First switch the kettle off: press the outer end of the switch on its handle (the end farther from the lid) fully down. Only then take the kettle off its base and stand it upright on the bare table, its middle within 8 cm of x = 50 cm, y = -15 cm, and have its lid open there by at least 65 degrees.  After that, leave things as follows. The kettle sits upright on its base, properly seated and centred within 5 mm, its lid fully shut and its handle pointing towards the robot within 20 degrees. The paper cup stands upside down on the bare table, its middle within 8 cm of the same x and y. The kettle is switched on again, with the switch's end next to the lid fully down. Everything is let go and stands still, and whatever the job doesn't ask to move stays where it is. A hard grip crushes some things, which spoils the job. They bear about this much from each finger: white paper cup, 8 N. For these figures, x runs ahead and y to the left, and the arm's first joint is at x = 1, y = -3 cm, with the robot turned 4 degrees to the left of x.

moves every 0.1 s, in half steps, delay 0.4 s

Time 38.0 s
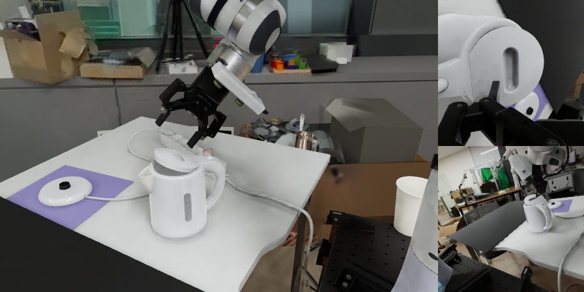C525 R472579430441576475430436470088e549454363

R485488481520502453500
R482488485522504453500
R482484489515504470500
R483484493509504483500
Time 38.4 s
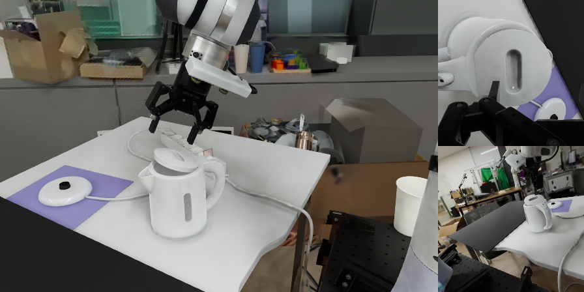C525 R471580429463591483416460463088e548453359

R490486500505504495500
R493488503
R494488501
R492488499
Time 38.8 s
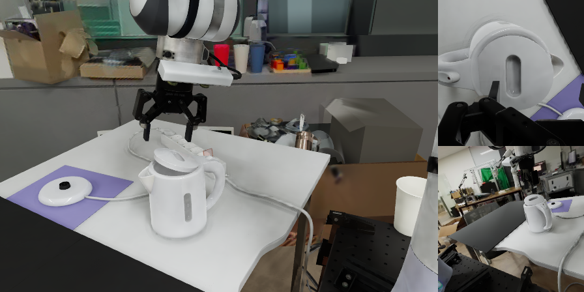C525 R470580427484598492410482460088e547453357

R492488497
R492490497
R497492495
R501494496
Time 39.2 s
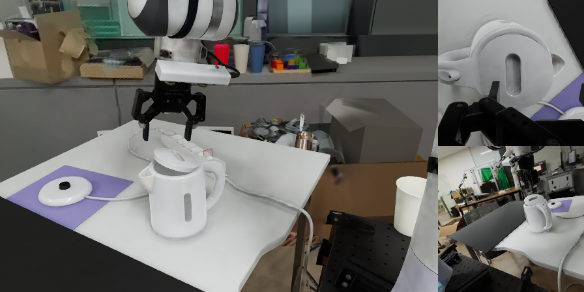C525 R470580427485599493409483461088e547453357

R503496496
R503498496
R503498496
R503500494
